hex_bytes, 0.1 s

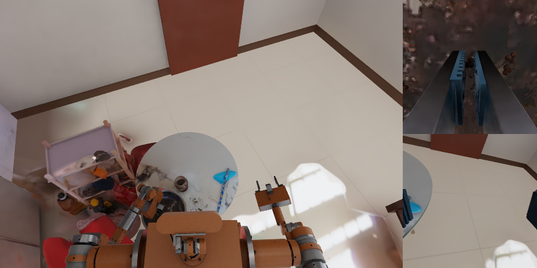R 328 1212 481, -5 35 93, 95 -29 16, 88. L -295 1442 388, 17 98 -15, -31 -9 -95, 6. Camera 1470, -2 83 55, 100 2 0

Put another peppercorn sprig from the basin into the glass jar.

8008008008008008000008297E97B980B80880BF96
